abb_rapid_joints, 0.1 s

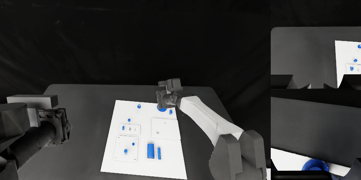R joints 8 133 108 -31 0 0, 544 -181 30, 55 7 -83, 12 -99 0, 50. L joints 0 72 72 -40 0 1, 341 248 235, 76 -1 -64, -2 -100 0, 27. Camera 187 33 632, 63 -6 -77, -5 -100 4
T_ROB_R: MoveAbsJ [7.5,133.3,108.2,-31.1,0.2,0.1], vmax, fine, tool0;
T_ROB_R: g_MoveTo 50.3;
T_ROB_L: MoveAbsJ [-0.1,71.7,71.8,-40.0,0.5,0.6], vmax, fine, tool0;
T_ROB_L: g_MoveTo 27.1;

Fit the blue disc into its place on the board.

T_ROB_R: MoveAbsJ [7.5,133.0,108.1,-31.1,-0.2,-0.1], vmax, fine, tool0;
T_ROB_R: g_MoveTo 48.8;
T_ROB_L: g_MoveTo 26.8;
